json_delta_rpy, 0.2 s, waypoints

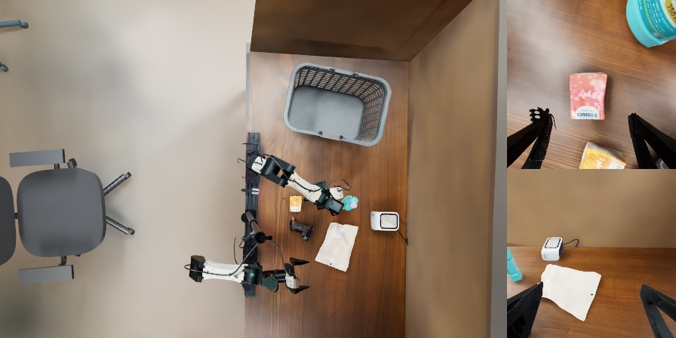R 248 -247 185, 100 7 -6, 7 -100 -3, 104. L 328 112 90, 24 8 -97, 28 -96 -1, 82. Camera -56 186 2009, 3 2 -100, 100 3 3

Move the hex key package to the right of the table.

{"right": {"position": {"x": 2.3, "y": 28.3, "z": -6.9}, "rotation": {"roll": 1.8, "pitch": 16.6, "yaw": 0.8}, "grip": 0.96}, "left": {"position": {"x": -0.1, "y": 0.1, "z": 0.5}, "rotation": {"roll": 0.2, "pitch": 0.0, "yaw": 0.1}}}
